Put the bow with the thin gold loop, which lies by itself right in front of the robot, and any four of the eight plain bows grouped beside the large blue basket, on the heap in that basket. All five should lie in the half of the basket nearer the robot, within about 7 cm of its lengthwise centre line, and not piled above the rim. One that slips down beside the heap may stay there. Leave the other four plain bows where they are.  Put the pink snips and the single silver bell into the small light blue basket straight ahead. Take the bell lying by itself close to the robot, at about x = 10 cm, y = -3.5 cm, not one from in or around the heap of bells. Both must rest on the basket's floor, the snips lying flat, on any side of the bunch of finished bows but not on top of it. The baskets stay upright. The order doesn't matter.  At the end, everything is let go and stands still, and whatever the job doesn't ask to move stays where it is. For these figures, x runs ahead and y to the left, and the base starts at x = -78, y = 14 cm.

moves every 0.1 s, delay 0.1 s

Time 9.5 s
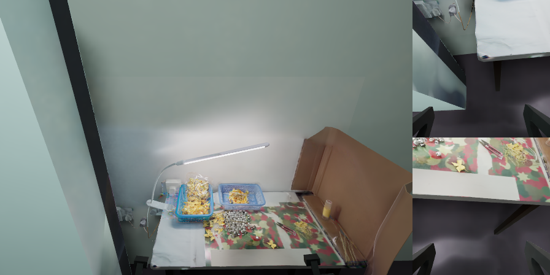C525 R590687363513562577599484497089e576655213 L442689365493564577599514497089e448655214 E500524

R500477500e500477500 L500477500e500477500
R500477500e500477500 L500477500e500477500
R500477500e500477499 L500477500e500477500
R500477500e500477500 L500476500e500477500
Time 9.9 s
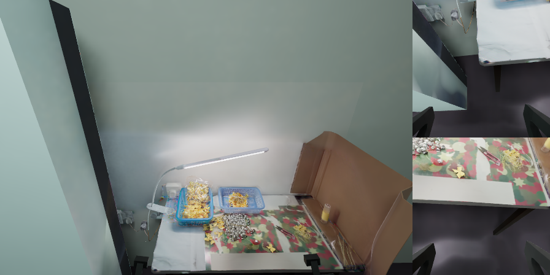C524 R592687363512562578599484498089e579655213 L444690363493564577599514498089e451655213 E500524

R500477500e500476500 L500477500e500476500
R500477500e500476500 L501476501e500476500
R500476500e500477500 L500476500e500477500
R500476500e500477500 L500476500e500477500
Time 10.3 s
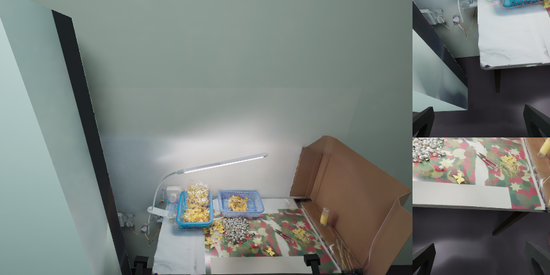C525 R592692364511562578599484498089e580660214 L444695363492564577599514498089e452660213 E500524

R500477500e500477500 L500477500e500477500
R500477500e500477500 L500477500e500477500
R500477500e500477500 L500477500e500477500
R500477500e500477500 L500477500e500477500
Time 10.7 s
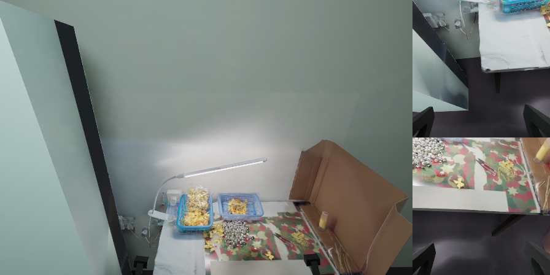C525 R593689362512562578599484498089e580658212 L445692362493564577599514498089e452658212 E500524

R500477500e500477500 L500476500e500477500
R500482500e500482500 L500482500e500482500
R500489499e500488499 L500489500e500488500
R500495500e500494500 L500495500e500494500
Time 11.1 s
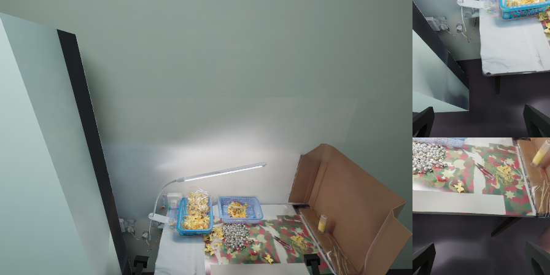C525 R590689365511562578599484499089e579658214 L442692363492563577599514499089e451658213 E500524

Re500496500 Le500496500
Re500496500 Le500496500
Re500496499 Le500496500
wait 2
R500498500
R500498500
hold
E500692
E500692
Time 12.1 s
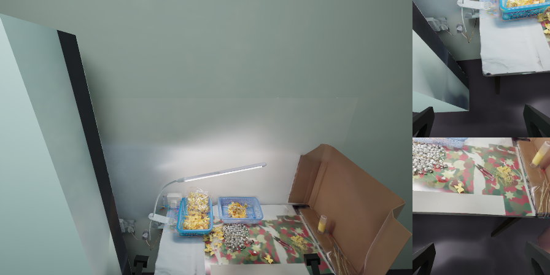C525 R591691363511562578599484499089e579659212 L443693362492564577599514499089e451660211 E500529

E500654
E500578
E500520
hold
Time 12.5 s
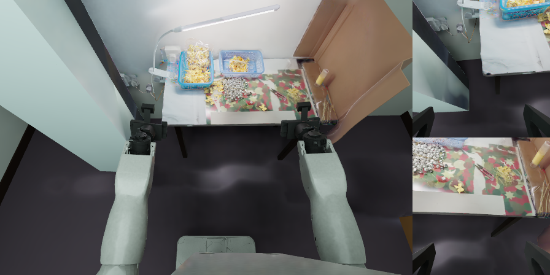C563 R591677359510562578599484500089e582646208 L443679355491564577599514500089e454646205 E500563

hold
R498507488498499500460 L500503486499501499461
R496514477496497501460 L501507471498501499461
R496521468494496501460 L502512461498502499474
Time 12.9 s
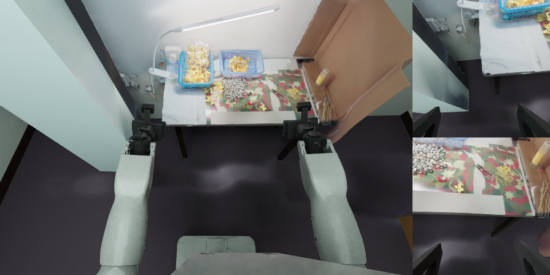C563 R591677358509562578599484501065e583646207 L444679354492563577599514500066e454646203 E500563

R497519474495497501478 L501513470497501499494
R496517476495498501494 L501511471498501498500
R494517474495497501500 L500507470498501498500
R493519469495496501500 L501506464
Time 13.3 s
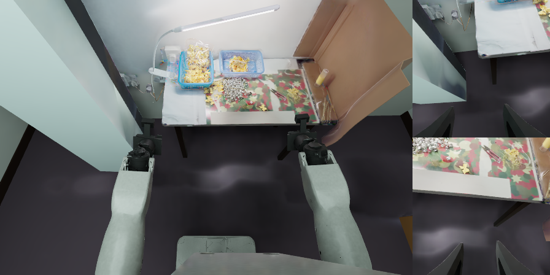C563 R589684348505568573599485506032e585645199 L444683341494565575599512497049e453644191 E500563

R496516475496497501500 L501509471498501499500
R497517475495497501500 L502512470497501499500
R495517474495497501500 L502509468498502498500
R494519470494496501500 L501507464499502498500
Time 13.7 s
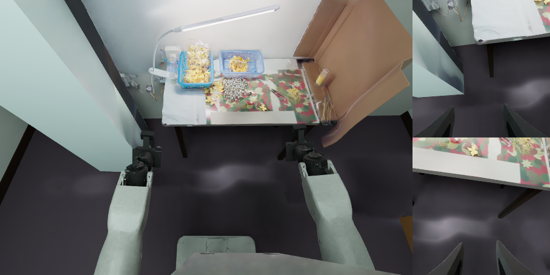C563 R588691339502572570598487511032e588644193 L445687330496568573599510496049e453642182 E500563

R496516476496497501500 L499508472
R496517475495497501500 L500511470497501499500
R496517473495497501500 L502509468498502499500
R494520469494496501500 L502507464498502499500
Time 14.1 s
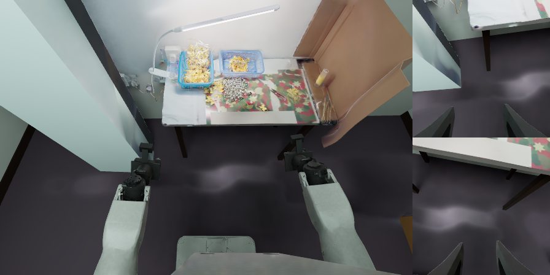C563 R587697330499576565598488516032e590642187 L446690319499569572599509494049e452639172 E500563

R496515476496498501500 L500509471497501499500
R496515476496498501500 L501510471497501498500
R495517473495497501500 L501508469
R494520469494496501500 L500507464499501499500
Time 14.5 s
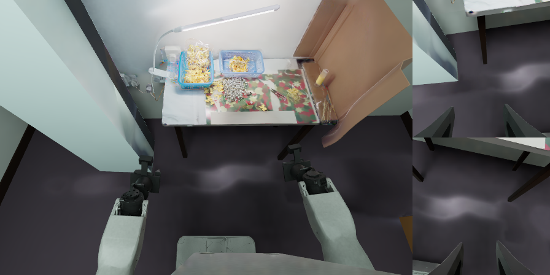C563 R585704320495580560597491520032e592640181 L447693307501571571599507491049e451635161 E500563

R496516475496497501500 L500509470497501499500
R496515476496497501500 L502510470497501498500
R495517474496497501500 L501508470498501498500
R494520469495496501500 L501508464498502499500
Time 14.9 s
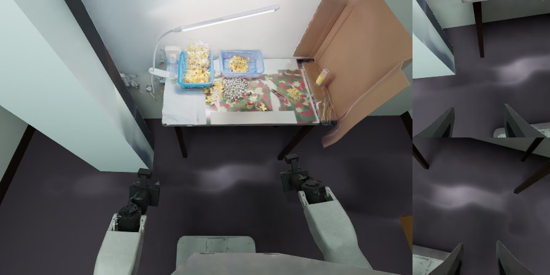C563 R584709312493583555597492524032e594639177 L447697297503573569599505490049e451631154 E500563

R496516475495498501500 L501508470
R496516475495497501500 L501509470498501499500
R496517474495497502500 L501508469499501498500
R495519470495496501500 L501508466498502498500
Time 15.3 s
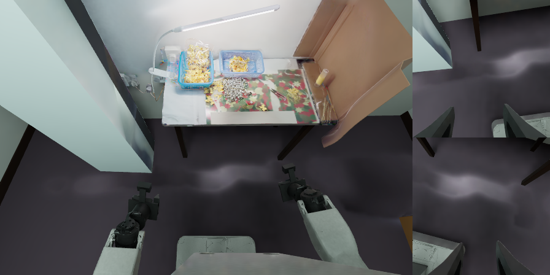C563 R582716303489586550596495529032e596637173 L448701285505574567599504488049e450626146 E500563

R497516475496498501500 L501508470497501499500
R496513478496498501500 L500506476
R497510483497498501500 L501504480499501499500
R497509485498498501500 L501503482
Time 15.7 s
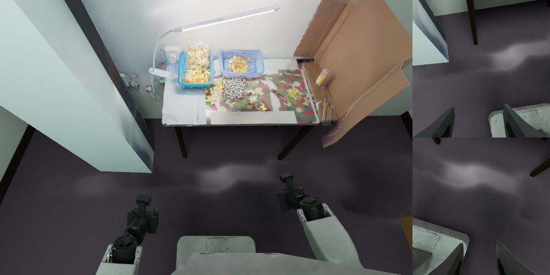C563 R581722295487589545595498532032e598635169 L448704275507576565599502486049e449621139 E500563

R498508486498498500500 L500503484
R497507486 L499503486
R497506488498499501500 L500501490499500499500
R498505490 L500501491
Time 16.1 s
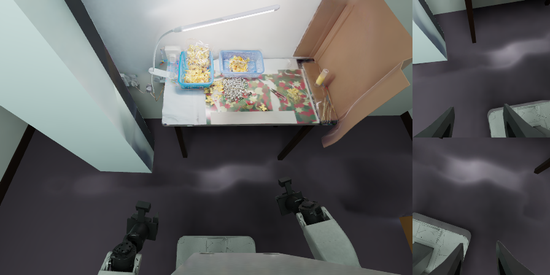C563 R580724290486590542594499534032e599634168 L449705269509576564599501485049e449618136 E500563

R499504491499499500500 L500501491
R499504492499498500500e506496498 L500501491
R498504491 L500501491499500499500
R500503494 L500500494
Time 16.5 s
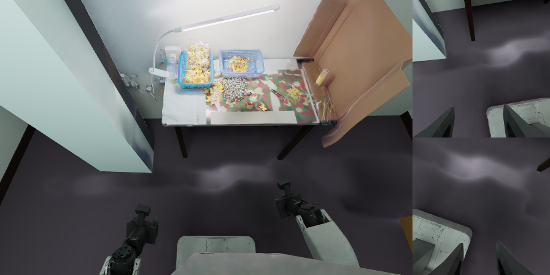C563 R580726288485590541594500535032e600634167 L449706267509576564599501485049e449617135 E500563

R500501496 L500499497e507498498
R500500497 Le507499499
R499500498
R499500498
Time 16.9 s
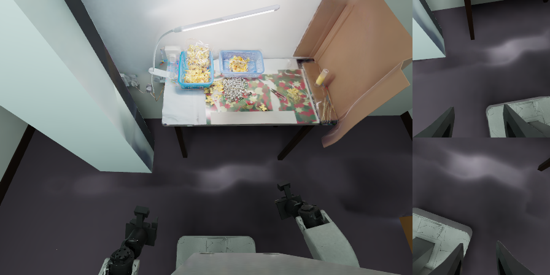C563 R580727288485590540593500535032e600634167 L448706266509577564599500485049e450616134 E500563

R500499498
hold
hold
hold
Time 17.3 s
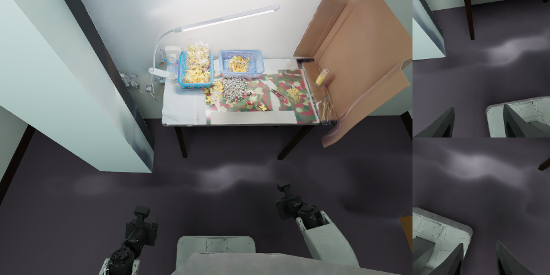C563 R580727287485590540593500535032e600633167 L448706266509577564599500485049e451616134 E500563

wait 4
B505501500
B510501500
B515501500
B519502500
B520502500
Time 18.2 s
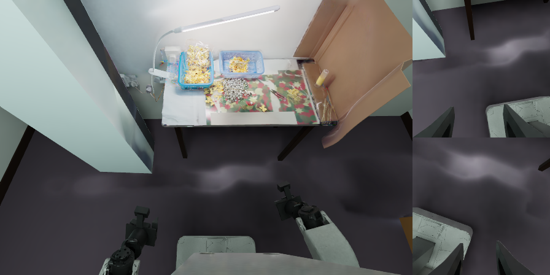C563 R580730289485590541594500534032e599637169 L448709270510577563599500484049e448620138 E500563

B520502500
B520502500
B520503500
B521503500
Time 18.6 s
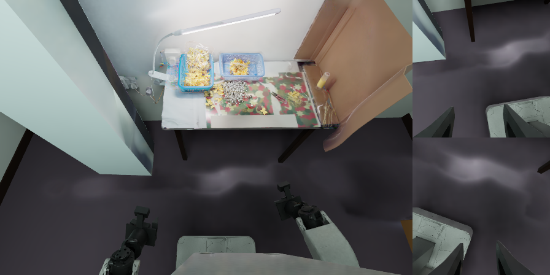C563 R576732295485590541594500534032e595638174 L445711275510577563599500484049e445621144 E500563

B521503500
B521503500
B521502500
B520502500
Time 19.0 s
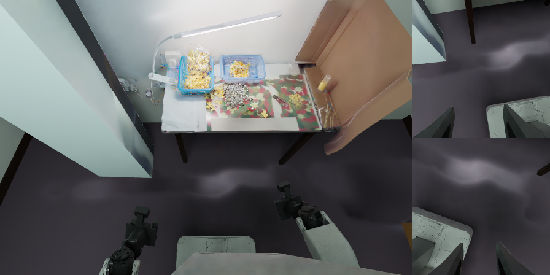C564 R578732285485590541594500534032e597639164 L447711266511577563599500483049e447622134 E500563

B520502500
B520503500
B520503500
B521503500
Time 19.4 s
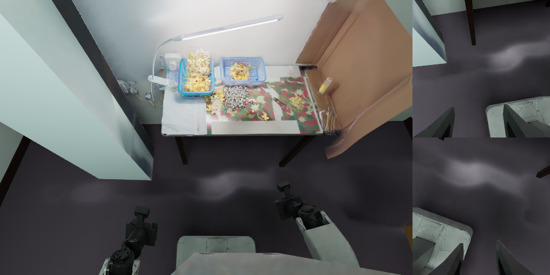C563 R583730289485590541594500534032e602637169 L452709270510577563599500484049e452619138 E500563

B521503500
B521503500
B521502500
B520502500
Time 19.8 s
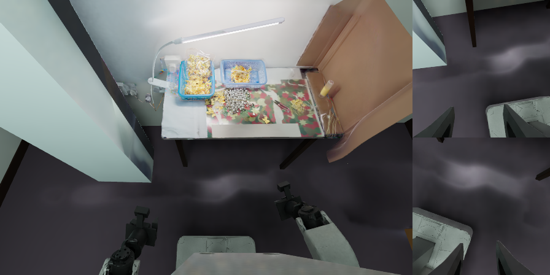C563 R580730289485590541594500534032e599637168 L448710270510577563599500484049e448620138 E500563

B520502500
B520503500
B520503500
B521503500
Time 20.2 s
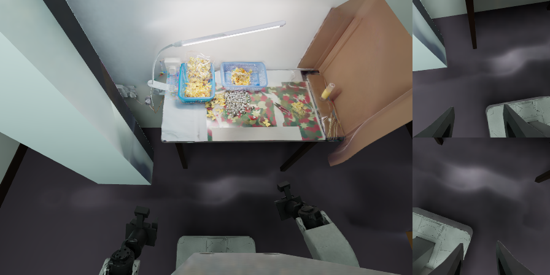C563 R578731287485590541594500533032e596637166 L446710269511577563599500483049e445620137 E500563

B521503500
B521502500
B521502500
B520502500
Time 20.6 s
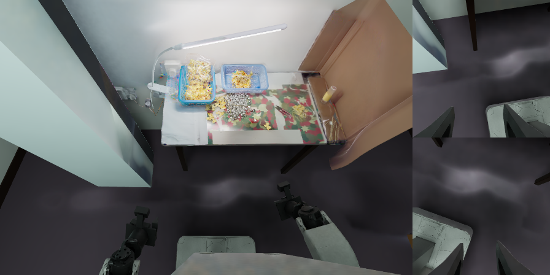C563 R579729290486590541594500533032e596635169 L447708272511577563598500483049e446618140 E500563

B520503500
B520503500
B520503500
B521503500
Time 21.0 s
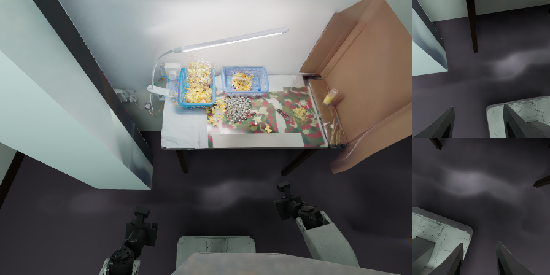C563 R578730289485590541594500534032e597636168 L446709270510577563599500484049e446619138 E500563

B521503500
B521502500
B521502500
B520502500
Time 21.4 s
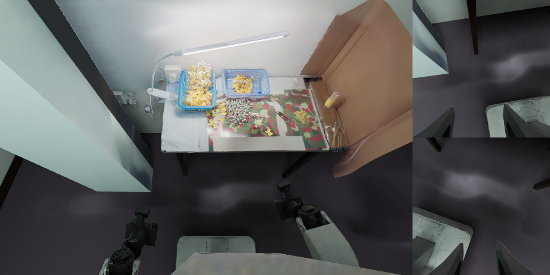C564 R577731290485590541594500535032e596638169 L445710270510577563599500484049e446620138 E500563

B520503500
B520503500
B520503500
B521503500
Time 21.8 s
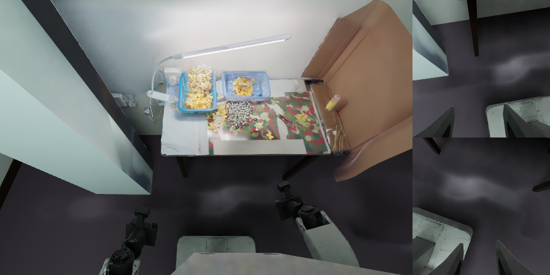C563 R579730287486590541594500533032e597637166 L447710269511577563598500483049e446620137 E500563

B521502500
B521502500
B521502500
B520503500
